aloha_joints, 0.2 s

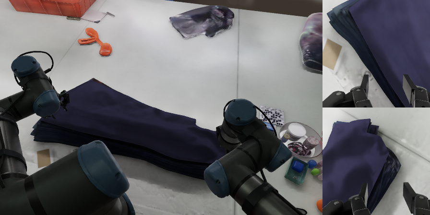R joints -44 -77 -118 -73 81 103, 399 -139 228, 15 -8 -99, -84 -54 -9, 52. L joints -42 -83 -113 -64 88 -10, 417 559 235, 14 9 -99, 84 -54 7, 51. Camera -47 4 1007, 60 14 -79, 23 -97 0
[-0.726, -1.453, -1.974, -1.123, 1.528, -0.174, 0.58, -0.770, -1.341, -2.055, -1.266, 1.406, 1.796, 0.59]

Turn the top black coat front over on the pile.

[-0.717, -1.485, -1.966, -1.116, 1.529, -0.215, 0.59, -0.762, -1.368, -2.062, -1.239, 1.417, 1.848, 0.59]
